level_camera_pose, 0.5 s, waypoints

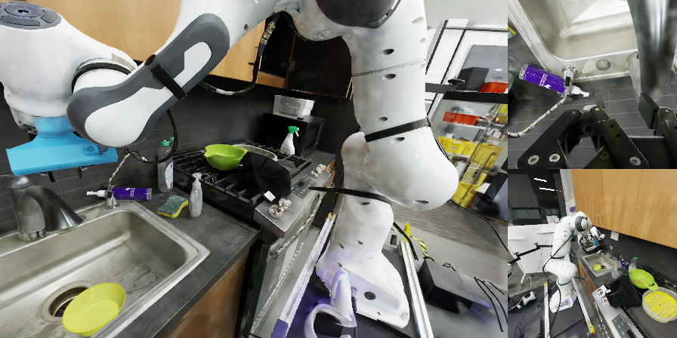R -409 249 438, -34 85 39, -73 3 -68, 44. Camera 607, 5 37 93, 99 -14 0
R398562360466585539427503432044

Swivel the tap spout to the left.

R405575355468591527436500423044
